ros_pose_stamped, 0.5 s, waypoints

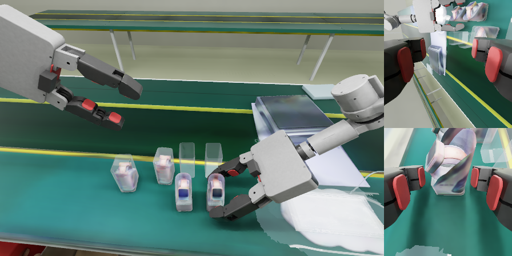R 425 -70 43, -4 72 -70, 100 -2 -8, 98. L 535 179 321, 1 -81 -58, 5 58 -81, 106. Base. Head 0 42. Camera 134 2 611, 74 0 -67, 0 -100 -1
right_pose: {position: {x: 0.4254, y: -0.0705, z: 0.0433}, orientation: {x: -0.669, y: -0.633, z: -0.252, w: 0.298}}
right_gripper: {position: 0.0977}
left_pose: {position: {x: 0.5346, y: 0.1794, z: 0.3214}, orientation: {x: 0.021, y: 0.889, z: -0.457, w: 0.017}}
left_gripper: {position: 0.1060}
base: {forward: 0.0000, left: 0.0000, turn_left: 0.000}
head: {pan: -0.001, tilt: 0.735}

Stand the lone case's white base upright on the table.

right_pose: {position: {x: 0.4237, y: -0.1004, z: 0.0785}, orientation: {x: -0.668, y: -0.634, z: -0.250, w: 0.299}}
right_gripper: {position: 0.1060}
left_pose: {position: {x: 0.5347, y: 0.1794, z: 0.3217}, orientation: {x: 0.021, y: 0.889, z: -0.457, w: 0.017}}
base: {forward: 0.0000, left: 0.0000, turn_left: 0.001}
head: {pan: 0.000, tilt: 0.732}
